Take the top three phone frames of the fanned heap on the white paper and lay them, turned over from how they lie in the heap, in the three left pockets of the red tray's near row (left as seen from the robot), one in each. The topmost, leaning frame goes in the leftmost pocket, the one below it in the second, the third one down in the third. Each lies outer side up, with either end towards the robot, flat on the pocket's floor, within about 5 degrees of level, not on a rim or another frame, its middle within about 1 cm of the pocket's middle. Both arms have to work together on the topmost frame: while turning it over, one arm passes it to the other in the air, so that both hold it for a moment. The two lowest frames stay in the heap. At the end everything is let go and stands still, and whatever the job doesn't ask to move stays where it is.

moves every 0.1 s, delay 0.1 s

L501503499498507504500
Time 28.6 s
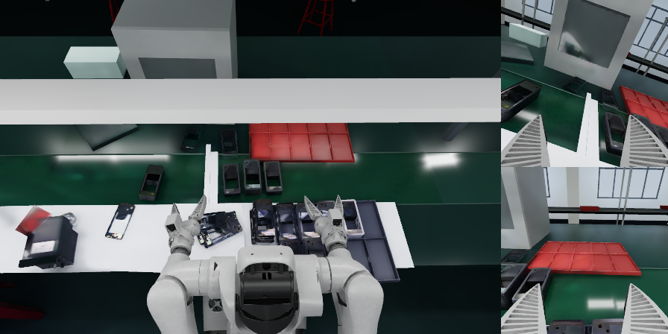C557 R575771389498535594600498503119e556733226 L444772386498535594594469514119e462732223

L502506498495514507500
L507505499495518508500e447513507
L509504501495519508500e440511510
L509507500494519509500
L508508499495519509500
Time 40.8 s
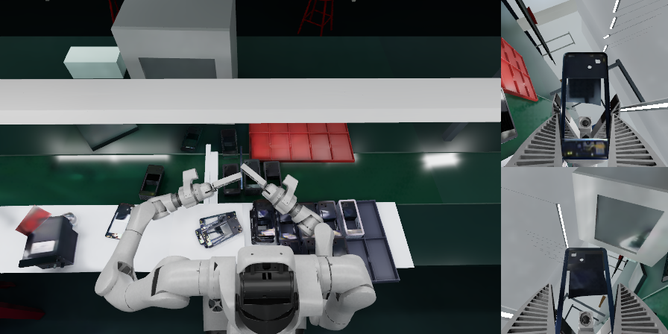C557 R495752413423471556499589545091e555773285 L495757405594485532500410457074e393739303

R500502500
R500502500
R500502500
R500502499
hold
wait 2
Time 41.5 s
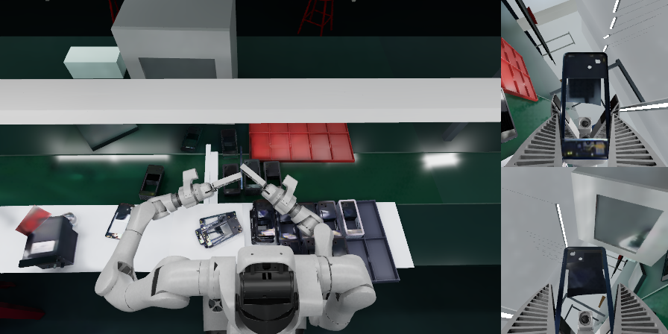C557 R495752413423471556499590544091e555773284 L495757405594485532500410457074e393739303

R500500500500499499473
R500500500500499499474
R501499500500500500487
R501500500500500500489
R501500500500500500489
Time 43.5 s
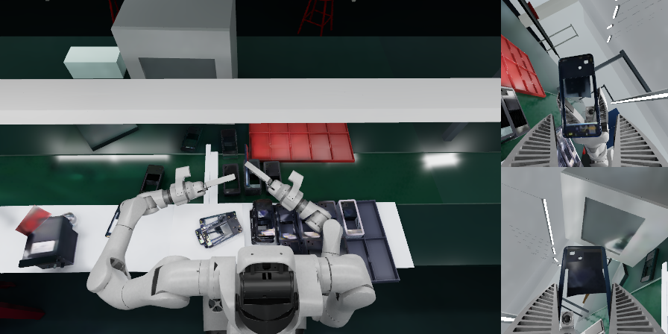C557 R500755416421483559511591540076e557773288 L488757404596492529507412453090e390733304

R511506531496503482490e521503535 L482515484507505518500
R511510533497503481490 L484517482507505517500
R505506523499502487490 L490514486504504512500
R504505523499501489490 L491514485504504511500e497491492
R504512528497502487490e523497529 L489516483505504513500e497493487
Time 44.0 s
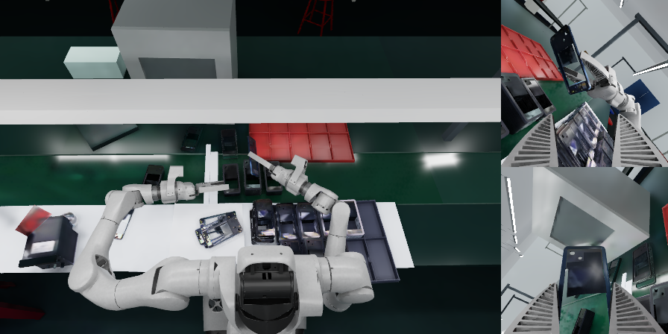C557 R507761432425513565542585532076e563774305 L479763397596518521527424441090e384719302

R504509527497502487490e528496527 L492516482504504511500
R509513530497503487490 L494519480503504511500
R508515532497503486490 L492519480505504512500
R505512530498502487490e514491531 L493520480504504512500
R504512529498502487490e516489530 L494522479504504512500e500502483
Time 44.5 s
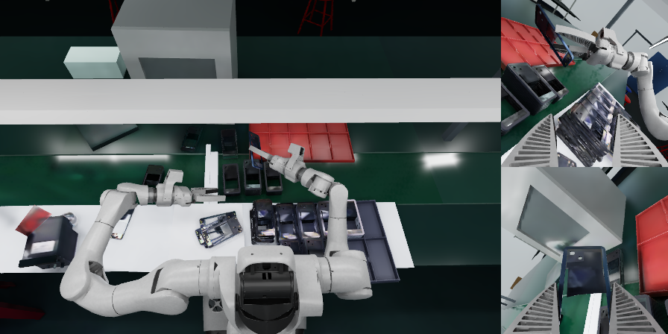C557 R510769445433533566561575525076e570771319 L475769389592536518538437432090e383715295

R509516533497503486490 L493522479505503513500e500504481
R507514532497503487490 L495519479504503511500
R505515531497503487490 L495522477503504511500
R505518531497503486490e503484530 L494523478504504512500
R504516528498502487490e504484528 L496521480504503512500
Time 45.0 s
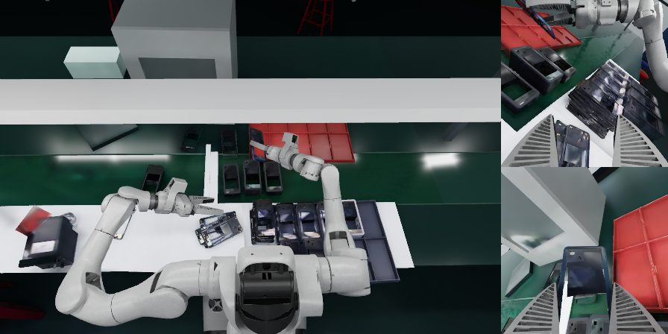C557 R512779460446552566578560517076e572765334 L471778381583553516545452425090e383714287

R508516530498503486490 L496522480504503512500
R507520530497504485490 L496523479504504513500
R503515526497503487490 L496520481504504511500
R503516525497503487490 L497520483504504512500
R503521526497503484490 L496522483506504514500
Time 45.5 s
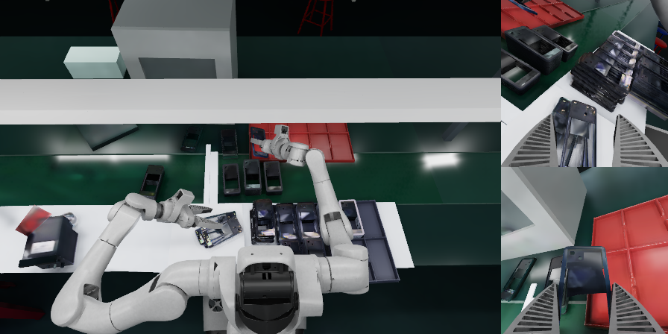C557 R515790472463566565591540510076e568757346 L469788372571568517549469418090e383712280

R501515521498502488490 L497517486504503511500
R501512517498503489490 L499516487503503510500
R502516515498503488490 L497516492505503512500
R499514512498502489490 L498514492505503511500
R501507510499502493490 L498509494503502507500
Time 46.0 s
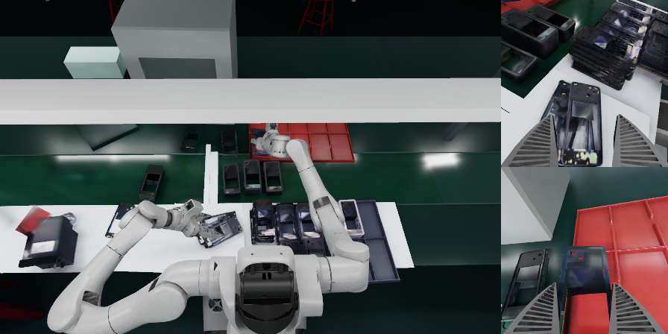C557 R517799479481575563598521505076e561750354 L468795367559579519549484414090e384711277

R500506507499502493490 L498508496502502506500
R500508505499502493490 L498508498502502507500
R499507504499501494490 L498507498502502506500
R500505504499501494490 L498505500502501505500
R500504503499501495490e483492502 L498505500502501504500
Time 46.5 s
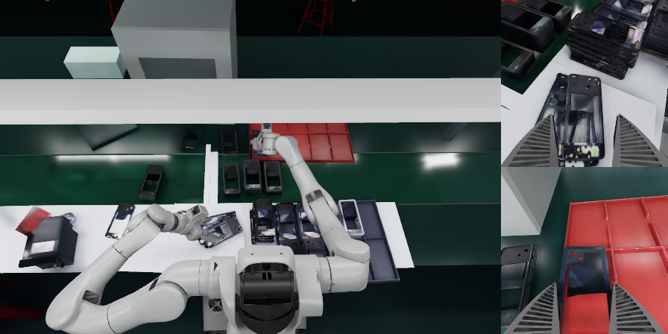C557 R517805482492579561600508502076e554744358 L468799365550584521547494412090e383709279

R499503503500501496490e484493500 L499504499502501504500
R495505500499500497490 L499505499502501504500
R498506500499500496490 L499505499501501504500
R499502503500500496490 L498504500501501503500
R499500503
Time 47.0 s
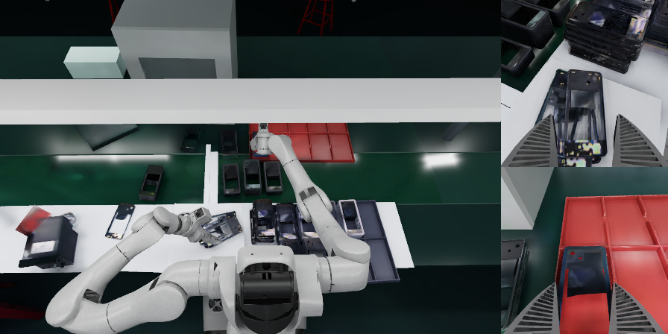C557 R518808483499581559600502500076e549741359 L468802364545587522546499411090e383709280

R499498502
R500498501
R500498501
hold
hold
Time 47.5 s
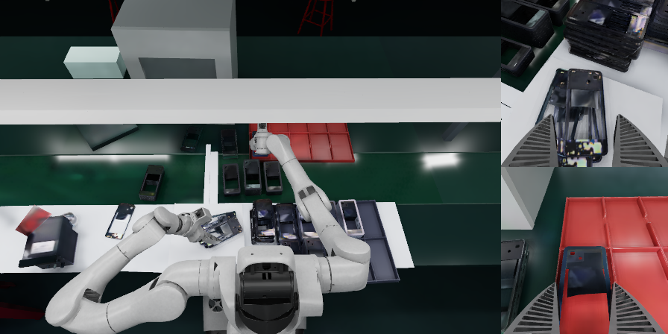C557 R517807483499580560600500500076e548740359 L467802365544587522545500411090e383708280

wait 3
R500507501 L501503499503500501500
R500514501 L501506498507500503500
R501514501 L503508495507500502500
R501510502 L504509494507500502500
R501507503 L503509494507499502500
R501504505 L503509493507500502500
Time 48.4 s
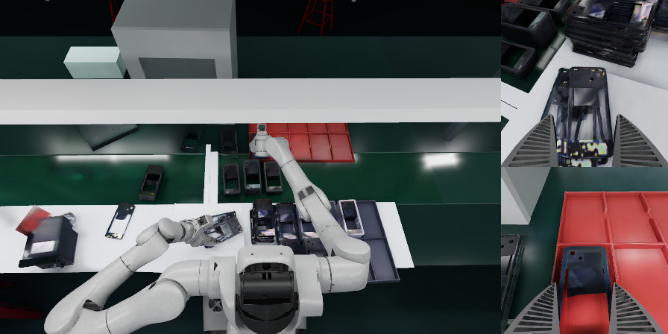C557 R517813484500580560600500500076e548740359 L467805365540586533545513412090e384709274

R500502503501500501490 L502509494507500502500
R500502502502500500490 L503510493506500502500
R500504499e496508493 L502509495503499501500
R500504498501500500490e496507493 L501507497
R496504496 L499506501e498495504
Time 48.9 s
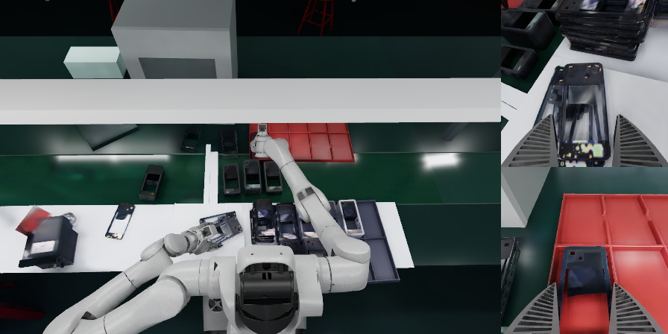C557 R518813486501579562600499500076e548741358 L468809363536583542545524414090e385709269

R498504496501499501490 L498506502e498495505
R500502498 L499507500
R501504498502500501490 L500507500
R500503499 L500504500
R500503498
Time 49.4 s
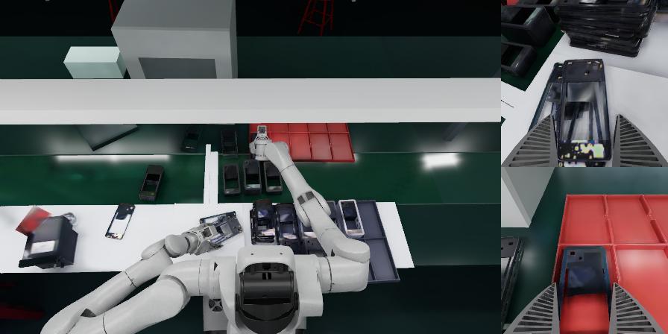C557 R517814485499577564600500500076e548744356 L468812363536583542545524414090e384708271

Re496501497
Re496501498
R497502498
hold
hold
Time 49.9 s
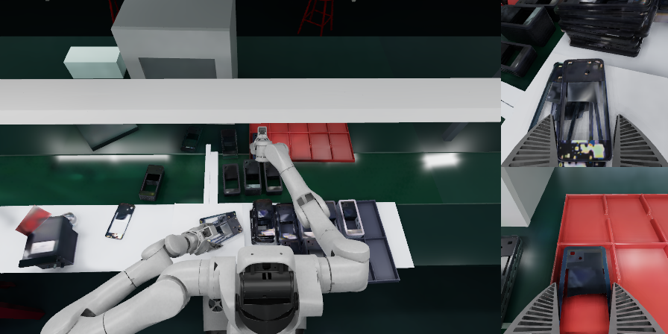C557 R518814485499577564600500500076e548745355 L468812364536583542545524414090e384708271

hold
hold
hold
hold
hold
R501500500500500499514 L500500501500500500474
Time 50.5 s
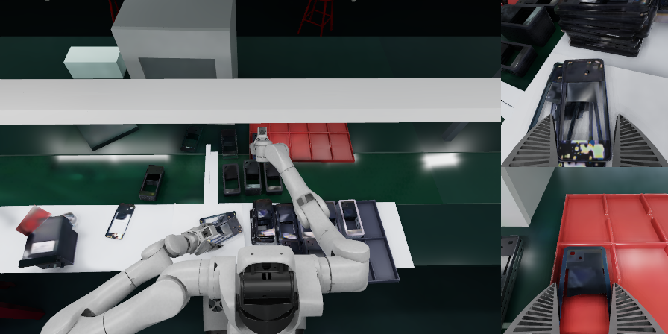C557 R517814485499577564600501501076e547745355 L468812364536583542545524414090e384708271

L500500500500500500474
L500501500500501500488
R500499500500500500496 L500501500500501500492
L499501500500500500491
L499500500500500500491
